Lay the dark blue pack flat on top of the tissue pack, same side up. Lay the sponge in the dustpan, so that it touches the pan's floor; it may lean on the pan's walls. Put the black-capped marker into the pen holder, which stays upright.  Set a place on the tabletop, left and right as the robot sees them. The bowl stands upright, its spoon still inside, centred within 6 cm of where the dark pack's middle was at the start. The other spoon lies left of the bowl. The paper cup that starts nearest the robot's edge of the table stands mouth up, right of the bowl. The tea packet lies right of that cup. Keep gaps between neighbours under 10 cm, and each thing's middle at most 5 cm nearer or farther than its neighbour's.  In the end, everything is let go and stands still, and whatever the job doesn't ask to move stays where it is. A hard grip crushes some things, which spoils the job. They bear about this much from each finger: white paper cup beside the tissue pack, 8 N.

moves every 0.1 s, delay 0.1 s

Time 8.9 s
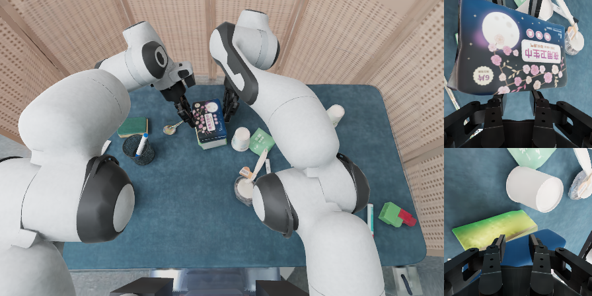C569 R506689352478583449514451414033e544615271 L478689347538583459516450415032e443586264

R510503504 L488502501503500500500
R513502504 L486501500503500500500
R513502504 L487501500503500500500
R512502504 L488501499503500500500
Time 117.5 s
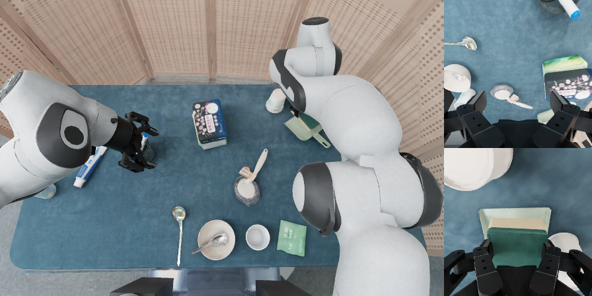C569 R581698363519594471583500555056e560600268 L458655308547588501498500600085e423547200

R497533499
R499532501
R500528503
R501519504
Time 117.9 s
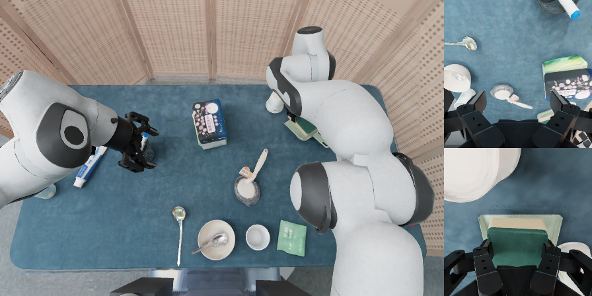C569 R580706361519593469583502556056e560603269 L458655308547588501498500600085e423547200

R501512505503499500490
R501507506503499500490
R501504506503499500490
R501504506503500500490
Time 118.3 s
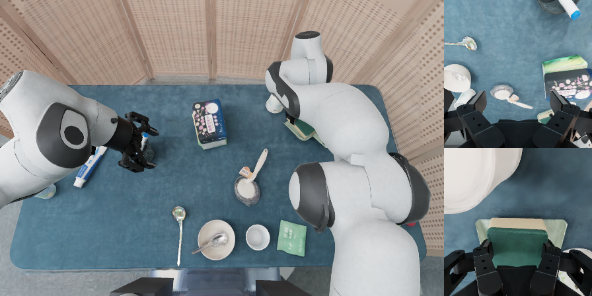C569 R580709361519593469582502557056e560604269 L458655308547588501498500600085e423547200

R501504506503500500490
R501504504502500500522
R501504502502500500522
R501503501501500500522
